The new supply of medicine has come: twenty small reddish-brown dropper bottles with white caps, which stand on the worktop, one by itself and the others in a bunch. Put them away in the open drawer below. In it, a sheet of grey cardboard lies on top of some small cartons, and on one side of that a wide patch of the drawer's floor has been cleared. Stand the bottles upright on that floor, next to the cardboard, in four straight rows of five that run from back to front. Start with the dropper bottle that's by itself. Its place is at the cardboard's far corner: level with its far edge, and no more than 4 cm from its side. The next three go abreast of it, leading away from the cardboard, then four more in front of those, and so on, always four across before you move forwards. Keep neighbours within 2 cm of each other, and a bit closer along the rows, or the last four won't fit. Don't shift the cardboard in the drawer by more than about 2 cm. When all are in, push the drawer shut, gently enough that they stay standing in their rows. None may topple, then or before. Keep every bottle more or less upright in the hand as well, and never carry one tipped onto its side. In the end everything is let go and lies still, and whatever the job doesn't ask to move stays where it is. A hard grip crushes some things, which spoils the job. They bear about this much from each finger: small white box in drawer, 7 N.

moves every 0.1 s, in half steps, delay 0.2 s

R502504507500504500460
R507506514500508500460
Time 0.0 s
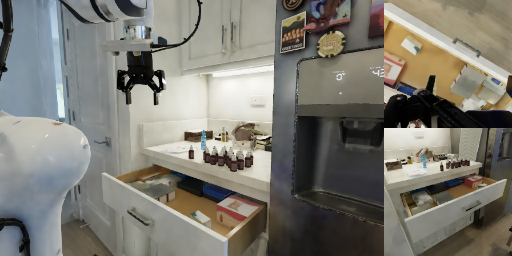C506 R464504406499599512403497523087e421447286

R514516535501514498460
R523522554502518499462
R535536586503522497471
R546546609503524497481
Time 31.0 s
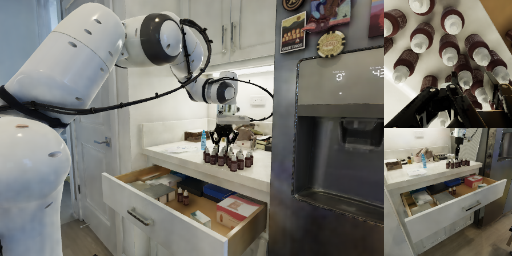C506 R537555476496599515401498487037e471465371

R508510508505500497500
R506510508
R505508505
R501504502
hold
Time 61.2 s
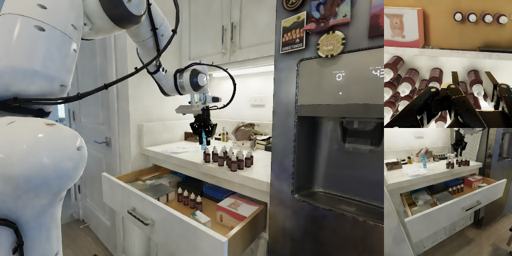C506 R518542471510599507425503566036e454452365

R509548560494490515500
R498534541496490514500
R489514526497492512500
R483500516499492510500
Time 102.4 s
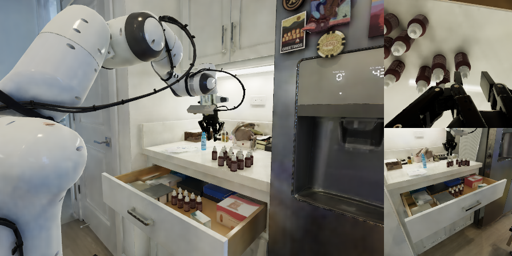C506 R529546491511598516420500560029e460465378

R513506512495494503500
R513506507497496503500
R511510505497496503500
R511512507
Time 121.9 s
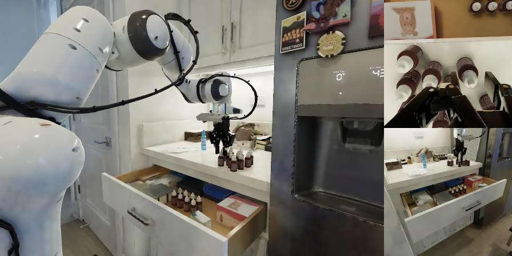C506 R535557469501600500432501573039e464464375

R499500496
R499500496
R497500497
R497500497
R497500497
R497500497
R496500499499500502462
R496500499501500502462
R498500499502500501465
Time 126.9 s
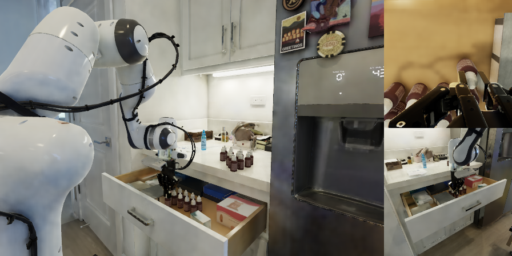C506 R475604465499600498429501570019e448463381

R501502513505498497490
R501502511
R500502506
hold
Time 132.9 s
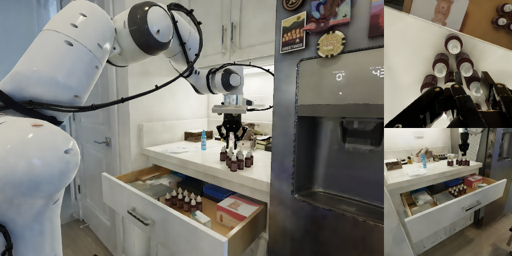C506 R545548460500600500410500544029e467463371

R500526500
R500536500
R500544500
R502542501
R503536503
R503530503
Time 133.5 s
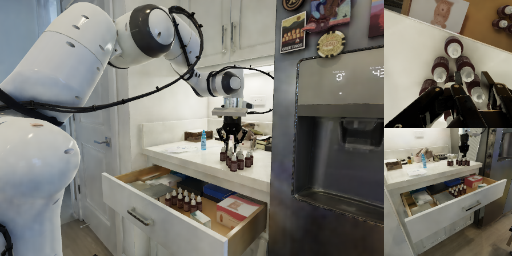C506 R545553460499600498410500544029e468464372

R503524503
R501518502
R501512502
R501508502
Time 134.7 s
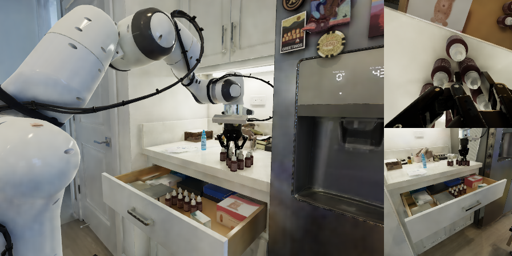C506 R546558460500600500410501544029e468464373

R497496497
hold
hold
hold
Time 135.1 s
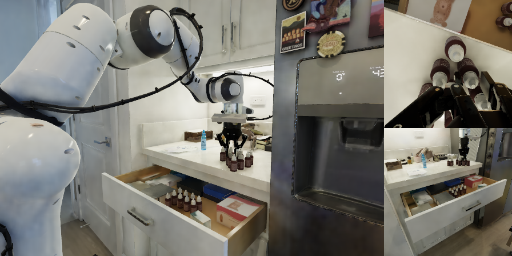C506 R545557460500600500410500544029e468464372

hold
hold
hold
R503500503500500500471
R503500503500500500471
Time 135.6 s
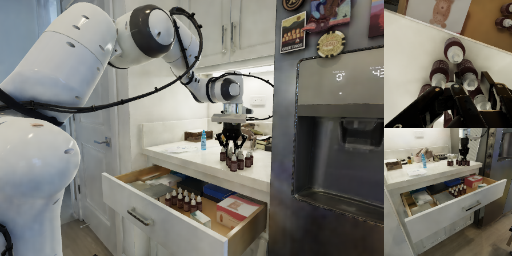C506 R545557460500600500410500544029e468463372

R503500503500500500475
R503500503500500500481
R503500503500500500481
R503500503500500500481
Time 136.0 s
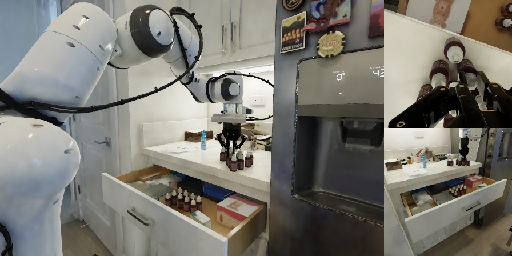C506 R545556460500600500410500544019e468463372

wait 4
R502498501
R502496501
R502484501
R500474500
R490458497
R479448494
R441452489497506503490
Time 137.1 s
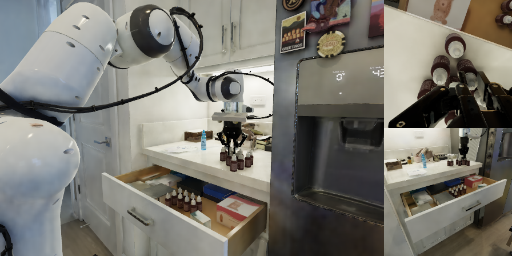C506 R546554462501600502410500544019e467463371

R407460484495510503490
R361478480495516503490
R325492472493518502490
R308510468494520500490
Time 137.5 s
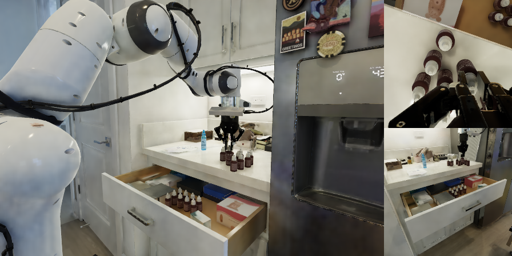C506 R539549463500600502411499545019e464460370

R305522463497522497490
R313542457497524495490
R322558453497524495490
R341586452497524495490
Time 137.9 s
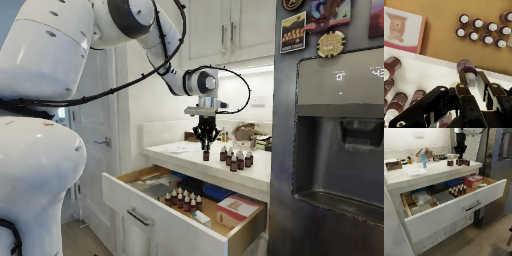C506 R511552465498600501415497552019e454452365

R357606454498524493490
R391628459498524493490
R417642462498524493490
R452640469497522495490
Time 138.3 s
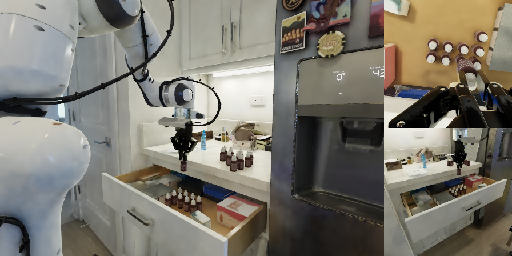C506 R488566462498600501420498560019e448449363

R477636477497520495490
R493618488497516495490
R499604496499514496490
R498584499499510496490
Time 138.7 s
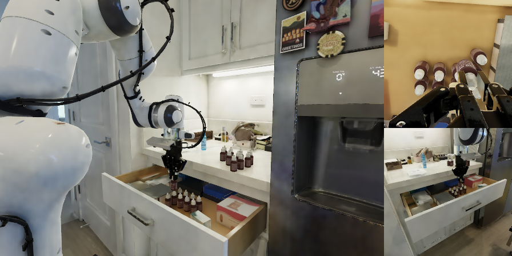C506 R482586459499600500425499566019e448452368

R498570501499508498490
R496556501499506498490
R497548505501506498490
R496540507501506498490
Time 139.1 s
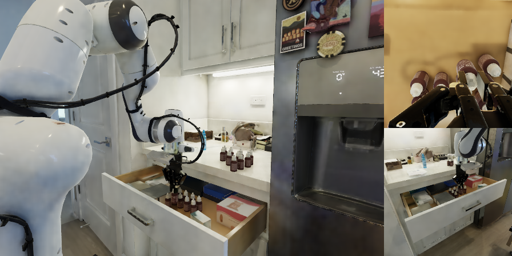C506 R483598459499600500426500568019e449457374

R498534506501506498490
R497530505500506500490
R497526505500506500490
R497518505500506500490
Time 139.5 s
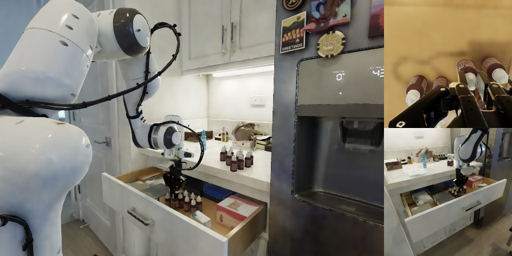C506 R483603459500600500426500568019e450460377

R497512503500506500490
R497508503500506500490
R498506501500506500490
R496504501500506500490
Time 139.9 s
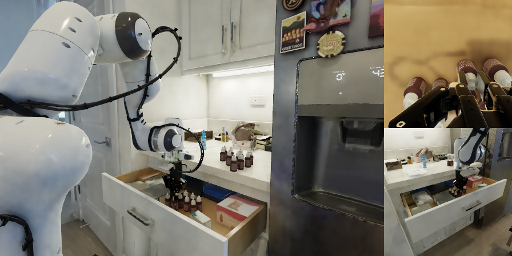C506 R483604460500600500426500568019e451461378

R496504501500506500490
R496504501
R498504501
hold
hold
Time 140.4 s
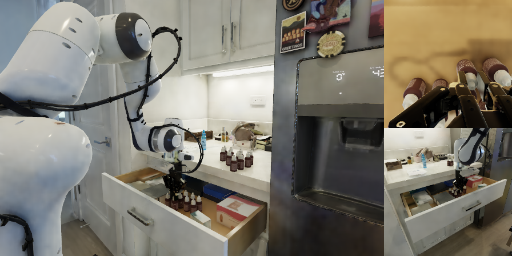C506 R483605460500600500428500569019e451461379

hold
hold
hold
hold
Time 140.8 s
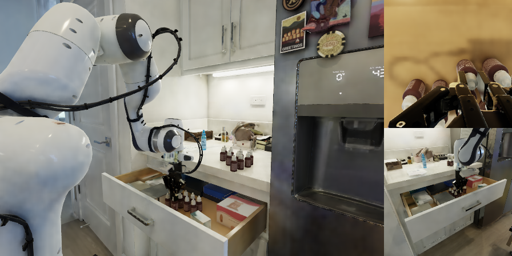C506 R482605460500600500428500570019e451462379

hold
hold
R502500499498500499514
R501500498498500499508
R501500498498500499508
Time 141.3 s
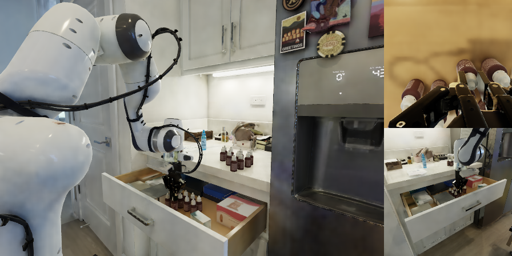C506 R482605460500600500428500570019e450462379

hold
hold
hold
hold
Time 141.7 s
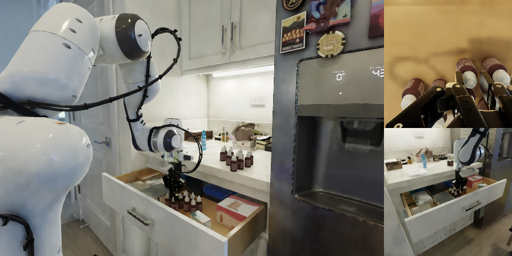C506 R482605460500600500428500570026e450462379

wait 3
R501490498
R501480498
R501454498
R499430496
R500386494
R500350492
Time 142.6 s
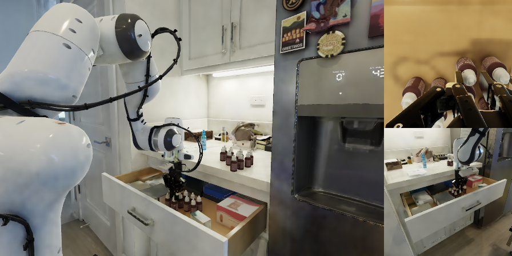C506 R483603461500600499428500570026e450460377

R513320489501502498507
R528304489501504498507
R557308488501510496500
R581318492501516496500
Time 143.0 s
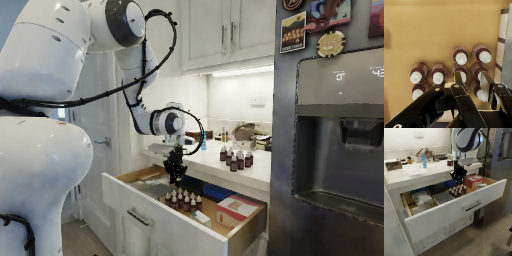C506 R485578463499600500430499571034e448453369

R613348497501522496500
R638372503499526496500
R660406511499528496500
R675430519499530496500
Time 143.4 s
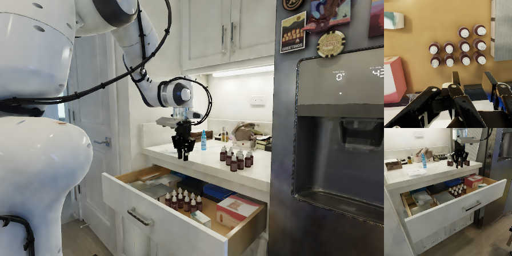C506 R498556463500600502437499578034e448449362

R682458530499532496500
R685480536499532498500
R667500540498530499500
R652510542500528500500
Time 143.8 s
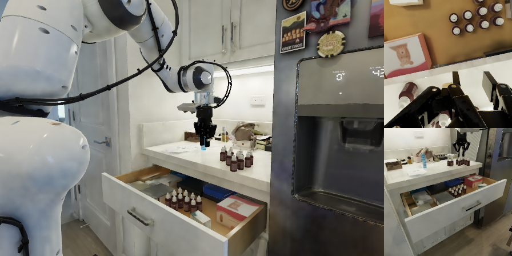C506 R523544464503600502450500587034e455453366

R614522538500520500500
R584528533502516501500
R550522523501510502500
R529514516
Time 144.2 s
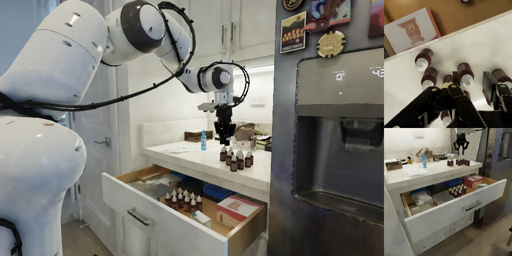C506 R541546468504600501460501592034e463462374

R516502508
R512498503
R511496499
R511498497
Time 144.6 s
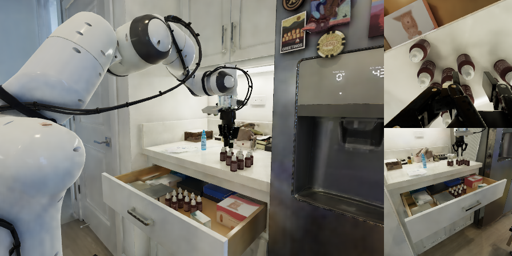C506 R544548470504600500462501593034e466467377

R509500496
R507504498
R502504501
R497504503
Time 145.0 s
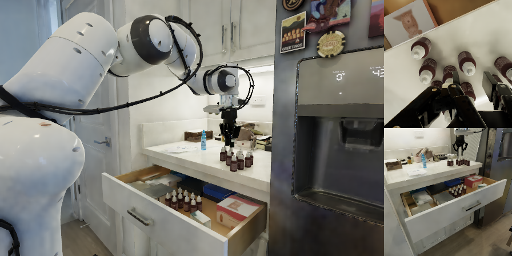C506 R545548469503600501464500593034e466467377

R497500503
hold
hold
hold
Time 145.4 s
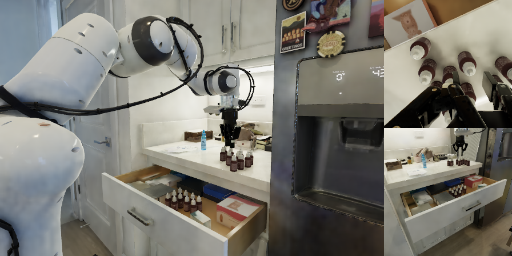C506 R545548470503600501463500593034e467468377

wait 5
R497514503
R498526508
R498536506
R501544504
R505540505
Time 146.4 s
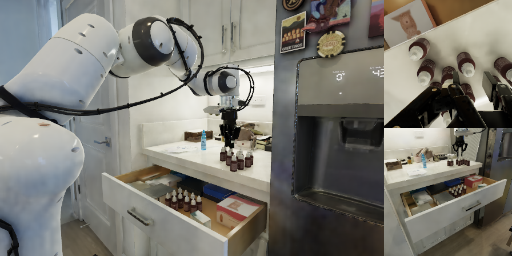C506 R544550470502600501463500593034e467468378

R507536506
R506528508
R506524508505498495500
R505518505505498495500
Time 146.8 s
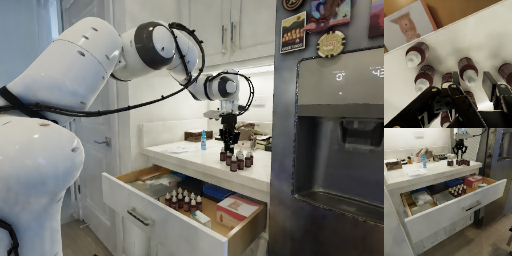C506 R544555470502600499463501593034e467470379

R503512505
R503508503
R503506503
R503506503
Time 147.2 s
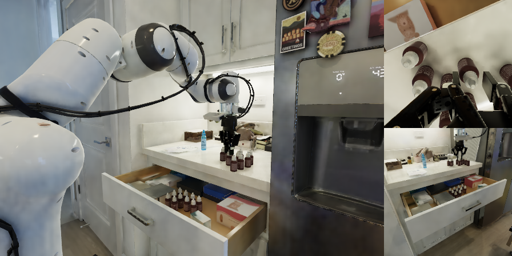C506 R544556470502600499462501593034e468470379

R503506503
R499506502
R498502499
R496498499
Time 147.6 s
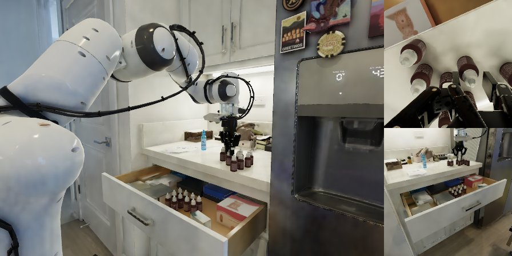C506 R545557471503600501462500593034e467470379

R495494497
R495492497
R495492497
R497496497
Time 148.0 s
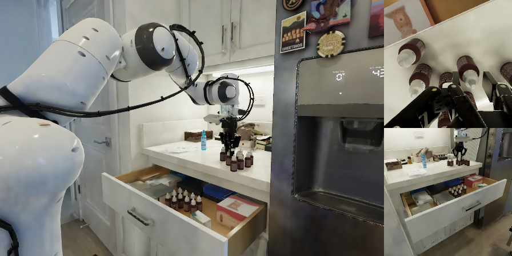C506 R545558471504600502462500593034e467470379

hold
hold
hold
hold
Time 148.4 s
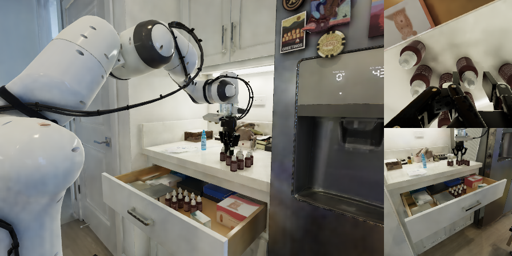C506 R544557471503600502462500593034e467469378

R504500501
R504500501
R504500501498500499466
R503500503498500499466
R503500503498500499470
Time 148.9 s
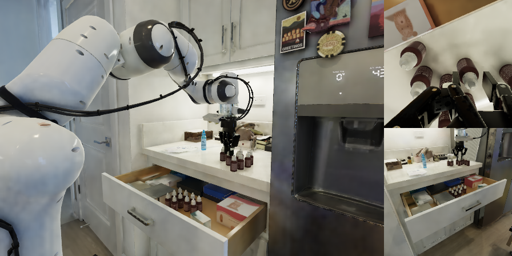C506 R544557470503600502462500593030e467469378

R503500503498500499479
R503500503498500499481
R504500501498502499481
R504500501500502500481
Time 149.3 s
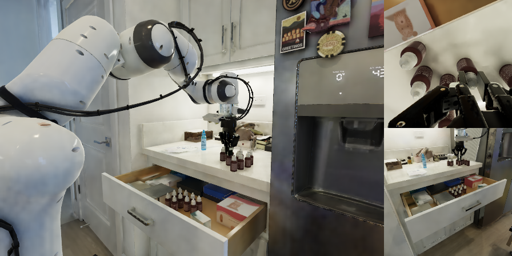C506 R544557471504600502462500593019e467469378

hold
hold
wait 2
R499500502
R500494500
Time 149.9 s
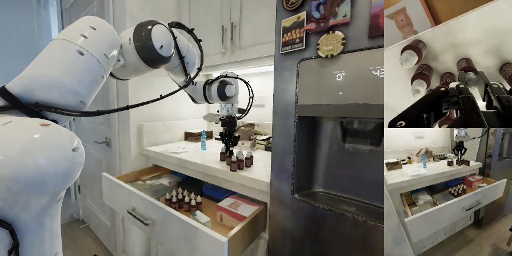C506 R545557471504600502462500593019e467469378

R498480499
R498468499
R487454494499500502490
R476446489499498502490
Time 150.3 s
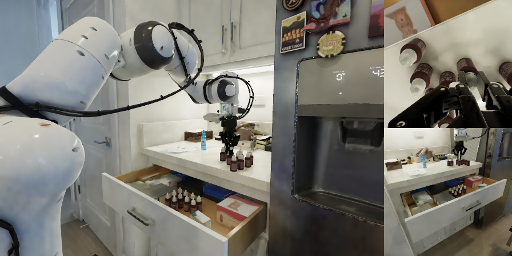C506 R545555471504600501462500593019e467469378

R436454475499492502490
R401462459499488502490
R357482439498482501490
R328498423498476499490
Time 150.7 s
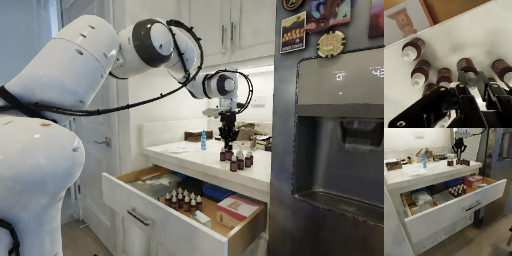C506 R541550472503600502461500592019e464466376

R311522415501472498490
R303540407503470497490
R312570405505470497490
R322592405505470497490
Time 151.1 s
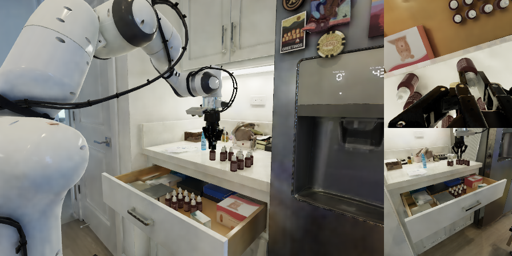C506 R519552466502600500451501587019e455455369

R353620416505470497490
R379642427505470497490
R418646443505470497490
R447642457505470497490
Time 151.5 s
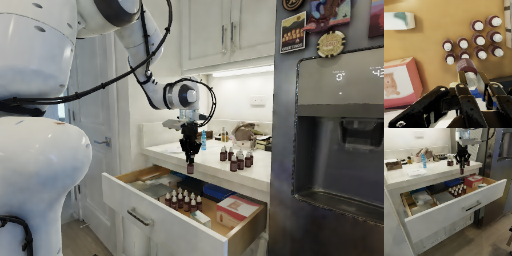C506 R496568457501600500440501580019e448449363

R474624474505474497490
R486610490505476497490
R490590499505484497490
R493576504506488500490
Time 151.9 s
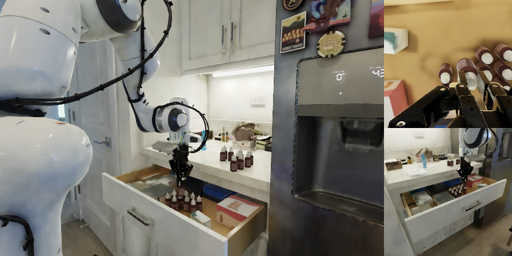C506 R491588452502600500432502573019e448452367

R492562506506492500490
R494550509506494500490
R496540509506494502490
R495532511508494502490
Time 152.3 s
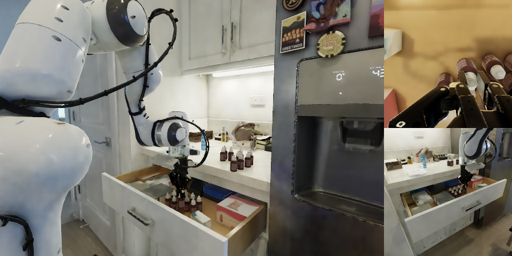C506 R491599451503600499430503571019e450456373

R494526513508494502490
R495522511508496502490
R493514511506496502490
R491508510506496502490
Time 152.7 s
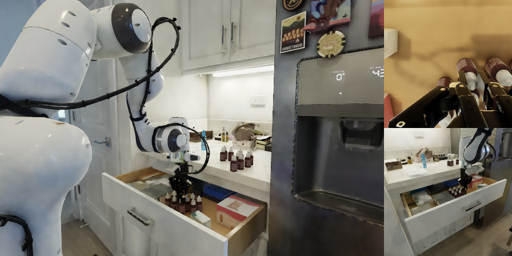C506 R491604452503600499429503571019e451459376

R489502510508496502490
R490500508508496502490
R490498508508496502490
R490498506506496502490
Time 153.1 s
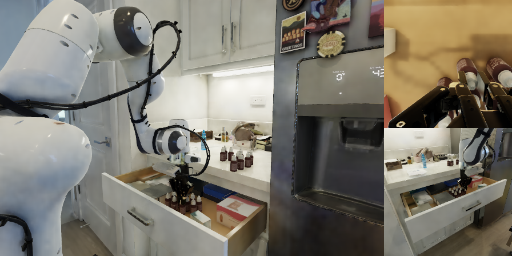C506 R491605452503600500429502571019e452460376

R491500502506496502490
R492500498
R493500494
R496498493
